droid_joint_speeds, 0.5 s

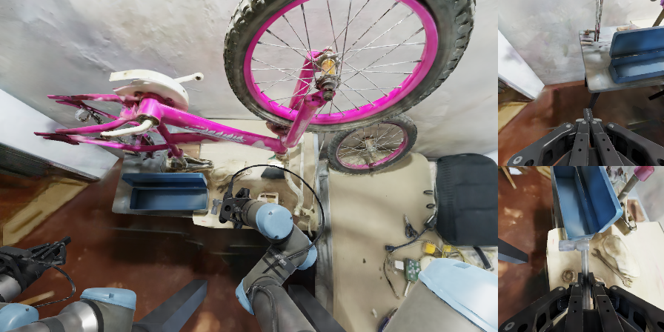R joints -40 -123 -130 9 96 -32, 439 46 120, 22 42 -88, 97 -17 16, 13. L joints -1 -104 -151 -20 54 98, 295 592 143, 61 -8 -79, -13 -99 0, 0. Camera 348 -30 923, 28 3 -96, 4 -100 -2

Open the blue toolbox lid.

[0.25, -0.34, 0.66, -0.32, -0.12, 0.23, 1.00, 0.00, 0.00, 0.00, 0.00, 0.00, 0.00, 1.00]
